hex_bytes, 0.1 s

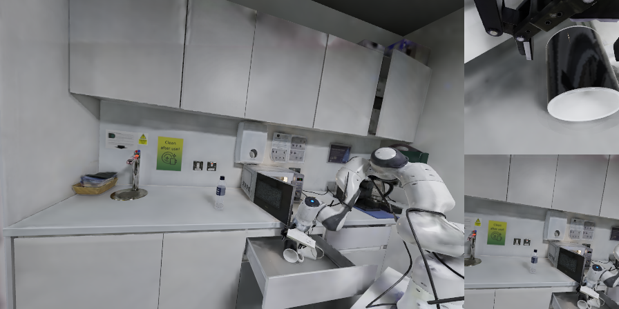R 422 582 829, -5 94 34, 91 18 -37, 88. Camera 466, 1 10 100, 99 -11 0

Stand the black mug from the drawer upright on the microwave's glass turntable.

800800800800800800000
